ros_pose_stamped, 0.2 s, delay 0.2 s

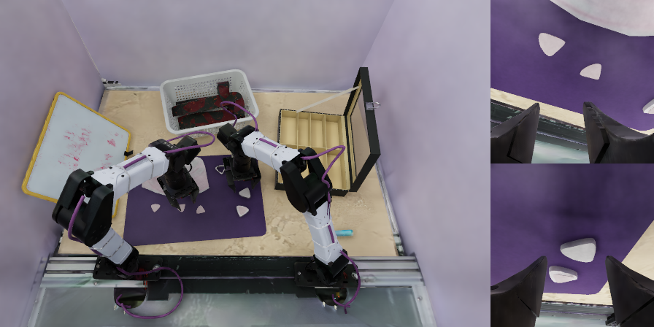R 286 -39 35, 0 0 -100, 26 -97 0, 61. L 201 147 78, -1 1 -100, 57 -82 -2, 44. Camera -158 -18 990, 49 -2 -87, 3 -100 4
right_pose: {position: {x: 0.2855, y: -0.0389, z: 0.0346}, orientation: {x: 0.991, y: 0.130, z: 0.001, w: 0.002}}
right_gripper: {position: 0.0608}
left_pose: {position: {x: 0.2013, y: 0.1468, z: 0.0777}, orientation: {x: -0.954, y: -0.301, z: 0.005, w: 0.007}}
left_gripper: {position: 0.0438}

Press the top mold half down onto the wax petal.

right_pose: {position: {x: 0.2845, y: -0.0399, z: 0.0203}, orientation: {x: 0.991, y: 0.132, z: -0.007, w: 0.010}}
right_gripper: {position: 0.0618}
left_pose: {position: {x: 0.2013, y: 0.1469, z: 0.0773}, orientation: {x: -0.954, y: -0.301, z: 0.005, w: 0.007}}
left_gripper: {position: 0.0442}
